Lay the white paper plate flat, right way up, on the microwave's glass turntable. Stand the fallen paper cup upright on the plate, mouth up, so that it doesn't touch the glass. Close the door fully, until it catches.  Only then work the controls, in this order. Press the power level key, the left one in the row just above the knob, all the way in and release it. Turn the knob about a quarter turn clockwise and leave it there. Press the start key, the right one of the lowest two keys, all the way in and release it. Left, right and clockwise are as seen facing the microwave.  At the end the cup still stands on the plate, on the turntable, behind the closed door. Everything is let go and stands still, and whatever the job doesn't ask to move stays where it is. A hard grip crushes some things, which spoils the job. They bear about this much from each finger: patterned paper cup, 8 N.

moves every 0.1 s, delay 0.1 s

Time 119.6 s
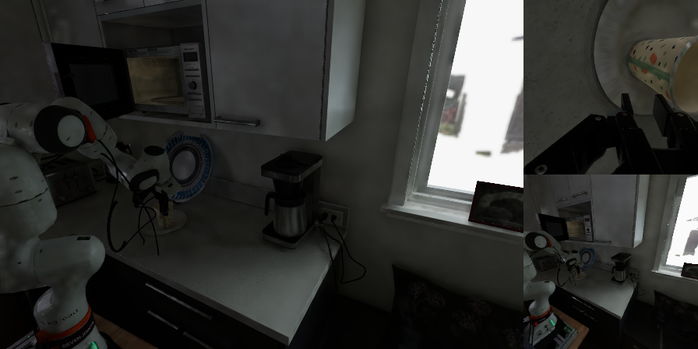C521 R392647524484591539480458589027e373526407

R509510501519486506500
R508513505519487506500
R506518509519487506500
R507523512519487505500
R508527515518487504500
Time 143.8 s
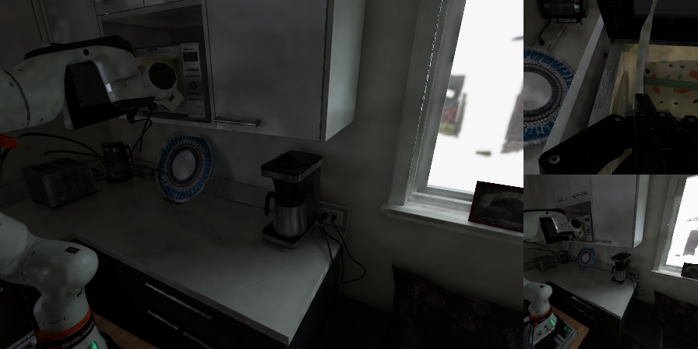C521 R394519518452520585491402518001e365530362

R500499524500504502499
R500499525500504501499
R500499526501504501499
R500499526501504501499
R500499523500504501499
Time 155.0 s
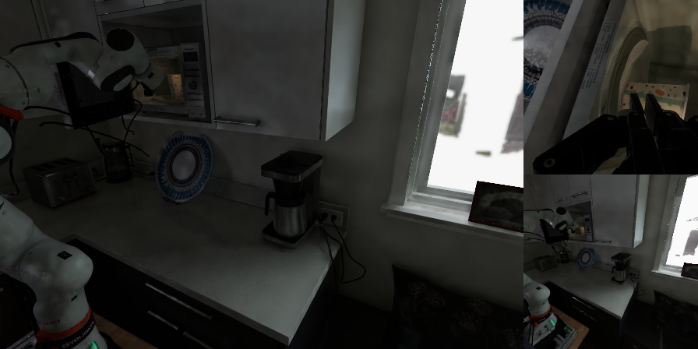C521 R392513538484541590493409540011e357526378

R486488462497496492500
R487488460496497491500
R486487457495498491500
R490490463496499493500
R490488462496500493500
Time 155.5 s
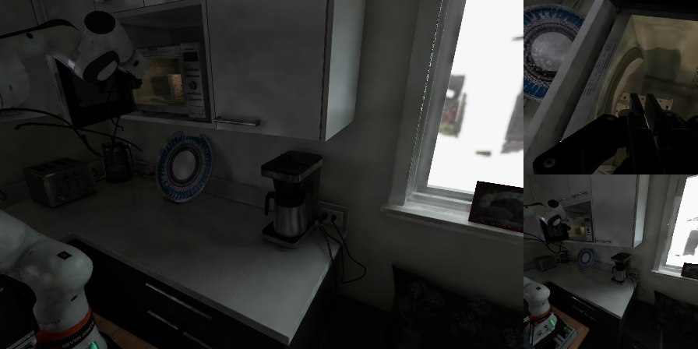C521 R385507525483544588483410541011e353529369

R489488461495500492500
R487486458494500491500
R490488465495501493500
R489485464496501492500
R488484463495502491500
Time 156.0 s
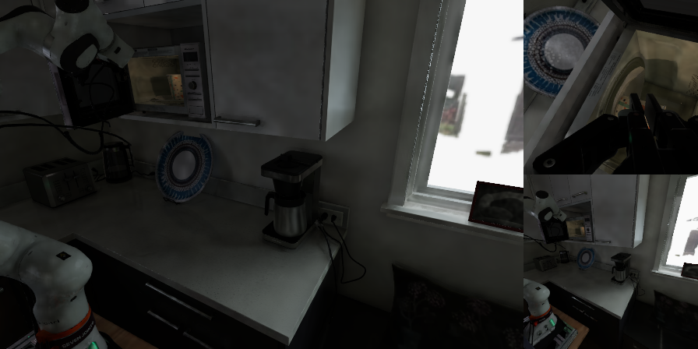C521 R379502512485548586476414544011e349532361

R486482460495502491500
R490484468496502492500
R489483467496503492500
R489484465495503491500
R486482461494503490500
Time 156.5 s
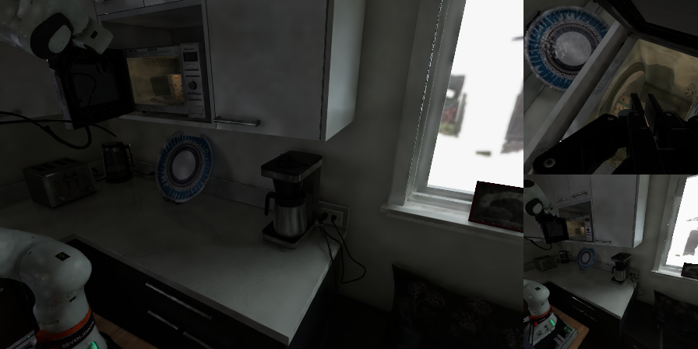C521 R373496500489552584469418547011e345536356

R490484468495503492500
R488484467496503491500
R487485466495504490500
R484484463495504489500
R488486469496504491500
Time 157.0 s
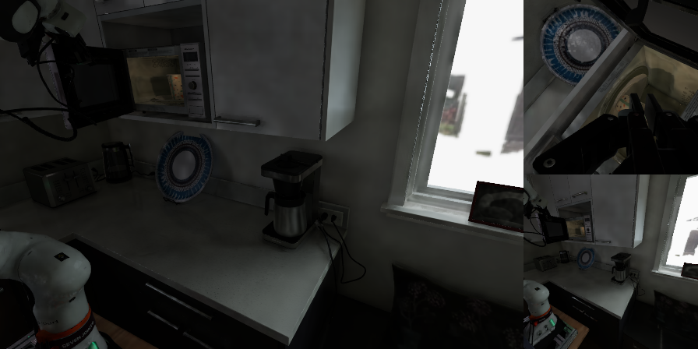C521 R366491487495557582461423551011e341538353

R486487468495505491500
R484488467495505490500
R480488465494506488500
R485489471495505490500
R481491472495506489500
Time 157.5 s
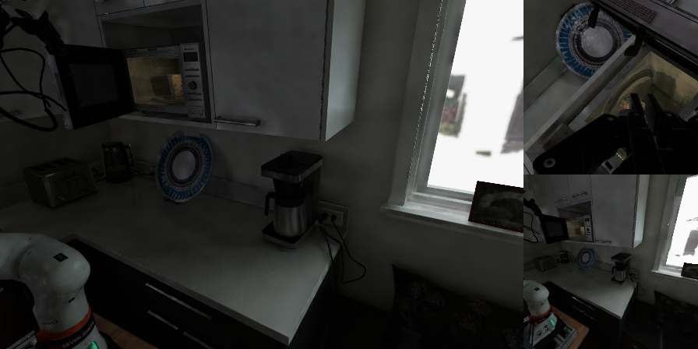C521 R357487476504561579454431556011e338541352

R479494473495507488500
R474495472494508486500
R480496478495507489500
R477500483495508488500
R475505488495509488500
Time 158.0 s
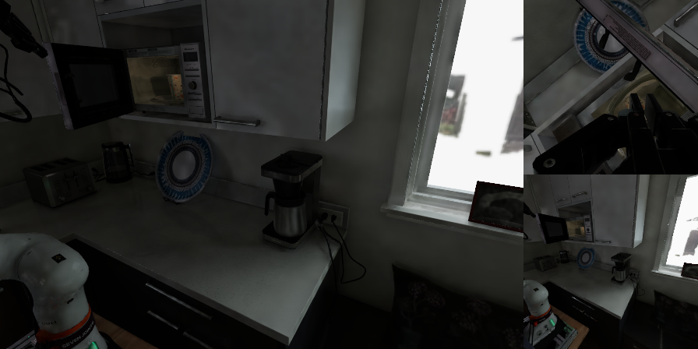C521 R345485467515565575448441562011e333543352

R470510490494510486500
R478507492495509489500
R477508496496510488500
R477509498496510488500
R473511501495511487500
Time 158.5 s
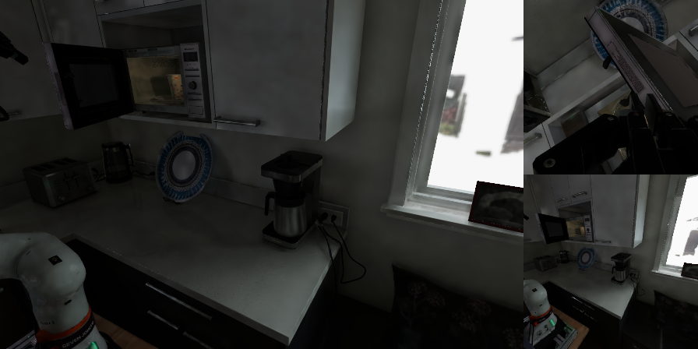C521 R332490465530566569446452569011e327545355

R482507499497509490500
R486503506498508491500
R492500510498507493500
R494499512498507494500
R496498511499506495500
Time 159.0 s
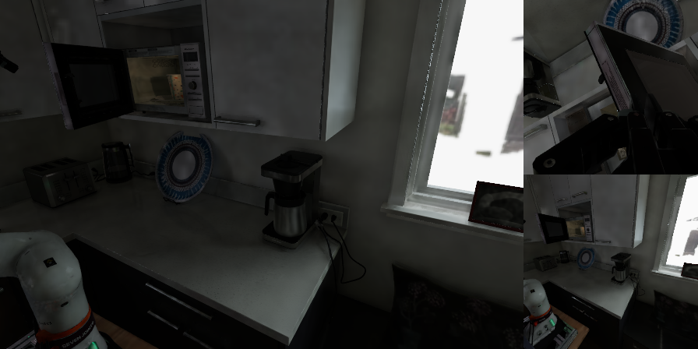C521 R322495469541565563446462575011e320546360

R500495512499504497500
R504492511499503498500
R507491510
R507490510
R507490510
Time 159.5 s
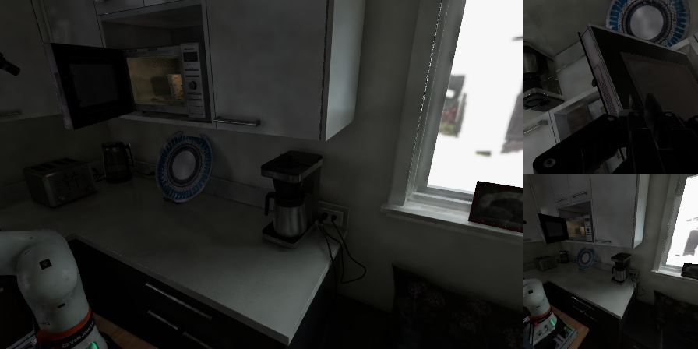C521 R319497473546564561447464577011e317547365

R506490511
R506490511
R506490510
R506489507
R506489505
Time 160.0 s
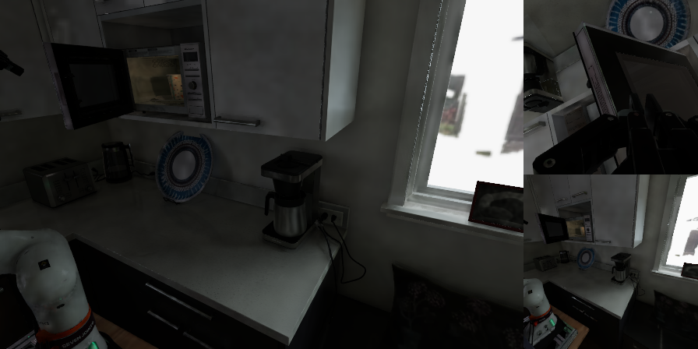C521 R319497477546565560448465578011e317545367

R506489503
R506489502
R506490502
R506490502
R506491502
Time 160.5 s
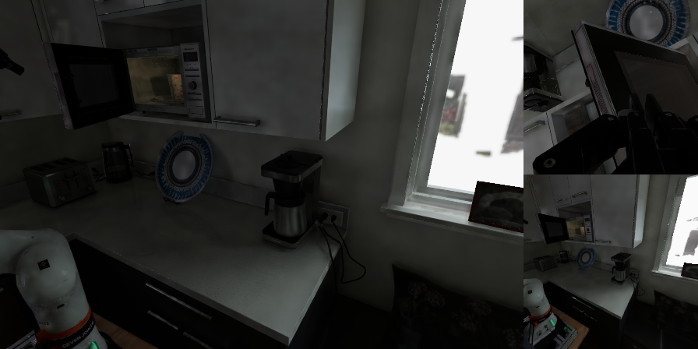C521 R319496477546565561448465578011e317545368

R504494502
R502497501
hold
R499502498
R499502497
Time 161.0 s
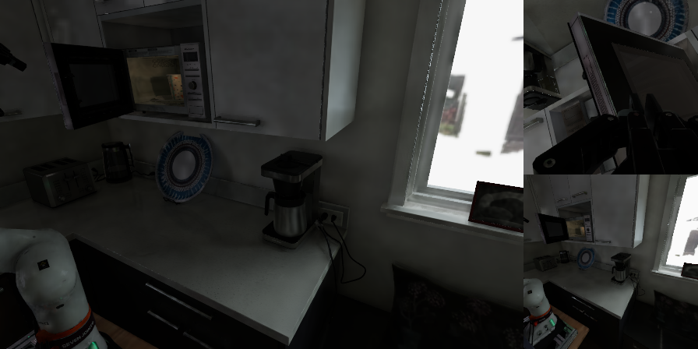C521 R321494478546564561448464577011e319543369

R500502497
R500501498
R501501498
hold
hold
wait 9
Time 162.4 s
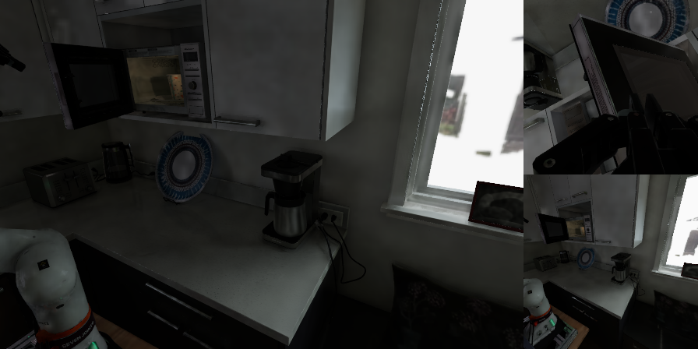C521 R320494477546565561448465578011e319543369

R502501500
R502501501
R501501501
hold
hold
hold
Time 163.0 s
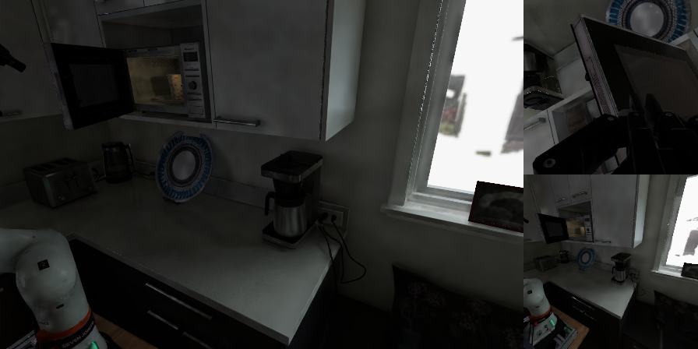C521 R321495477547565560448465578011e319544369

hold
R504500506
R509500510
R517500519501499499500
R522500525
R524500527501498498500
R524500526500497497500
R521500522499496497500
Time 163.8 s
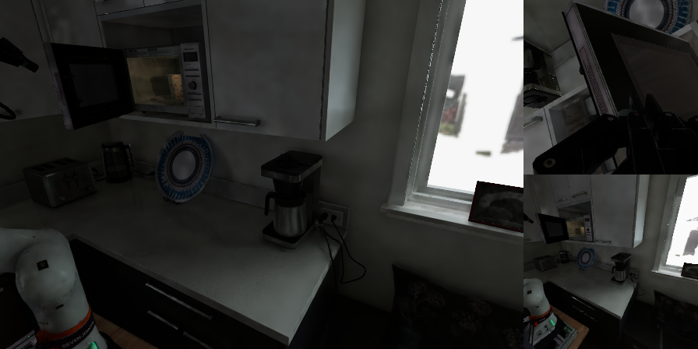C521 R327495484548563561449463578011e318543370

R518500519499496497500
R516499517499496497500
R516499516500496497500
R517500514500496497500
R518500512500495497500
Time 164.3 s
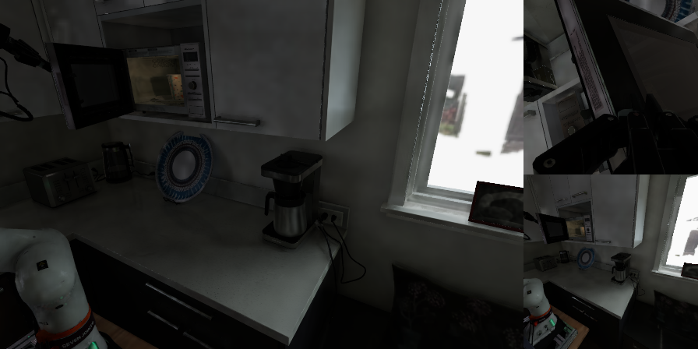C521 R335495489549561562447464577011e319543370

R522502509500494495500
R526503506500494494500
R532506503501493492500
R537508501502492491500
R528509500501493492500
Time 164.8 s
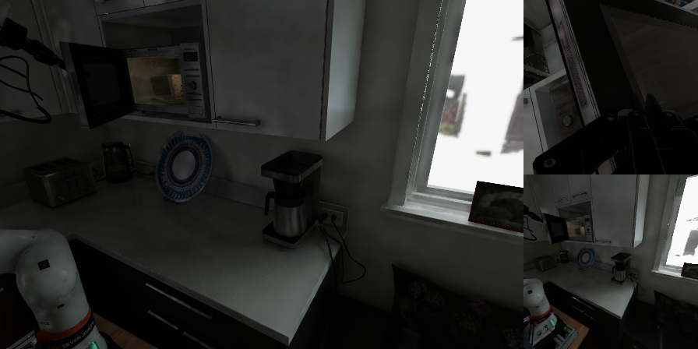C521 R347494492550557565442466574011e320544367

R529511501501493491500
R530511504502493490500
R528510507502493491500
R532511509501493490500
R534511512501493490500
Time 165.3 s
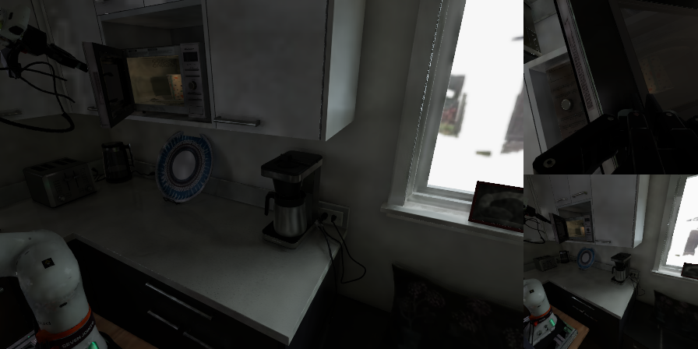C521 R362496492551549570435469569011e320546359

R528510513501493490500
R529510516501493490500
R529510519501493489500
R524509518501493490500
R525509522501493490500
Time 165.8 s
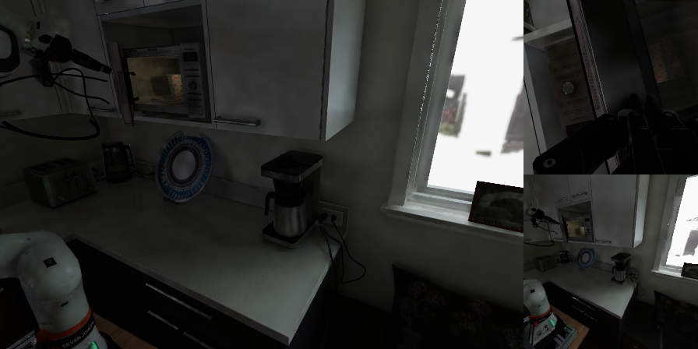C521 R378498496553540575429474565011e322547356

R525509525501493490500
R521508526500493491500
R522508532500493491500
R523507538500492491500
R520506540500492491500
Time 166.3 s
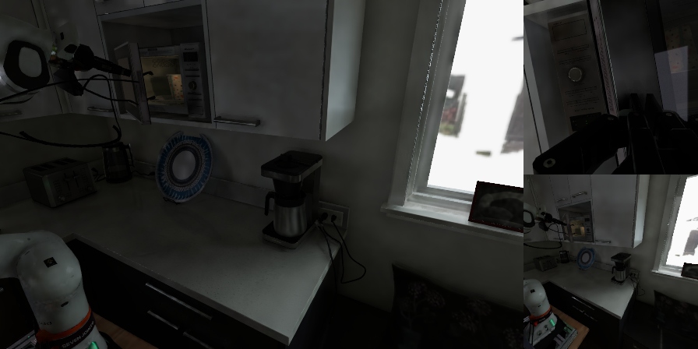C521 R392500499555530578424480562011e323546356

R522507544500492491500
R523507548500492491500
R519505546499493492500
R519505549499493492500
R517504549500493492500
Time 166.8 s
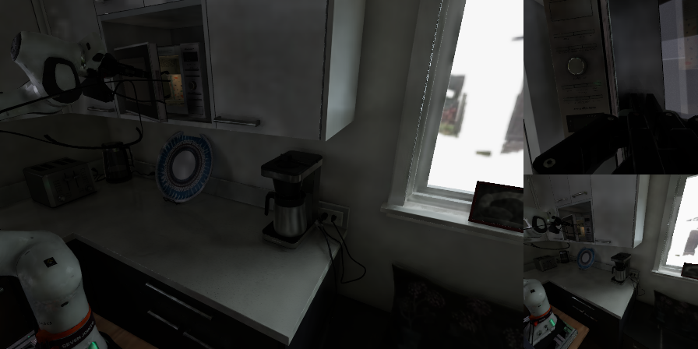C521 R404502508555522581420487558011e328541361

R515503548500494492500
R513504545500494493500
R508504542499495494500
R504503538499495495500
R500501535499495495500
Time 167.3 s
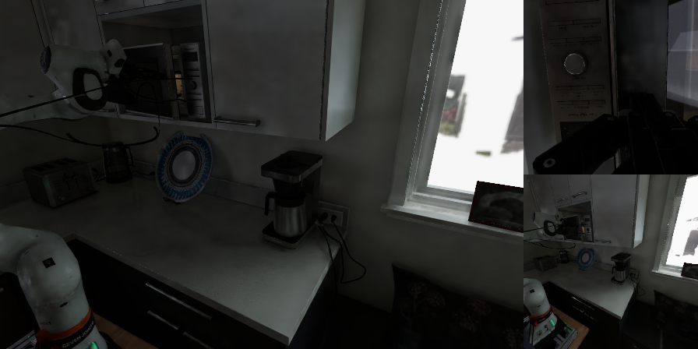C521 R413503516554515583417492555011e333535368

R496500533499495496500
R495500532499496497500
R495500532499496497500
R495500533499496497500
R495500533499496497500
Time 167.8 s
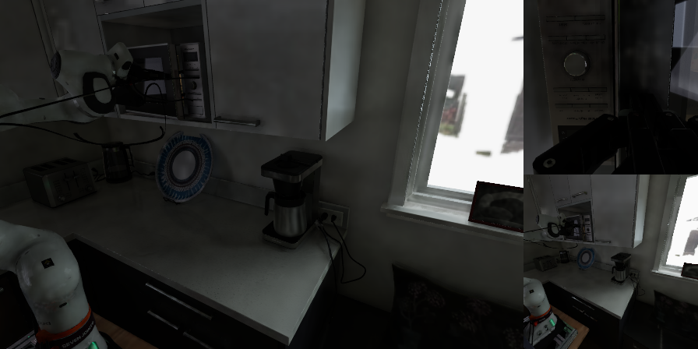C521 R416504519554512583416495555011e335533371

R495500533498496498500
R493500531498496498500
R491499529498495499500
R490498528498495499500
R489498527498496499500
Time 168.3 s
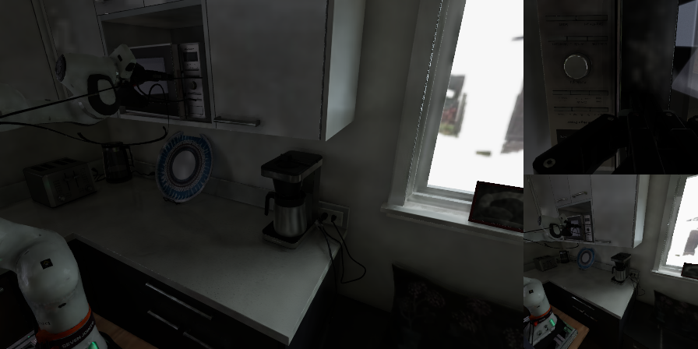C521 R417504521554511583416497555011e336533373

R489497527499496500500
R489498527499496500500
R492498524499496500500
R496499519
R500499512
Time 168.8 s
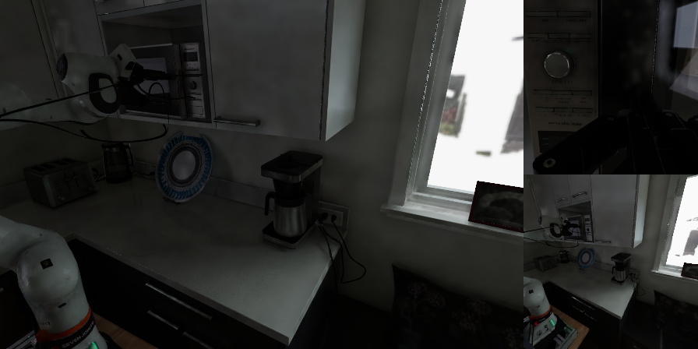C521 R415504525552512585415498552011e337532375

R500500505
hold
R497500497
R497500496
R497501496
